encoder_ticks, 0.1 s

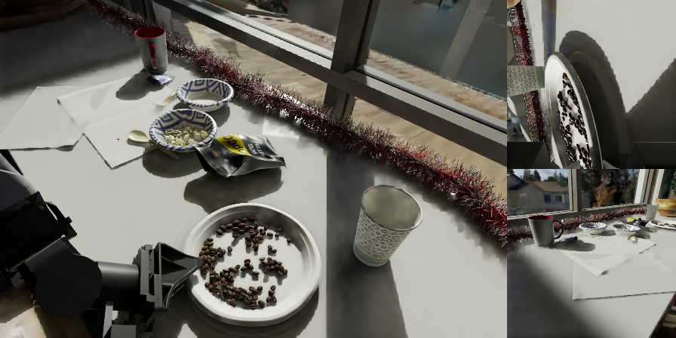R joints -82 90 31 16 -43 56, 184 -285 20, 75 -43 -50, -44 23 -87, 23. Camera 58 -543 476, 51 53 -67, 74 -67 3
1114,3070,2404,2228,1554,2687,23

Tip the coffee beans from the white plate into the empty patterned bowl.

1113,3069,2405,2224,1548,2682,15
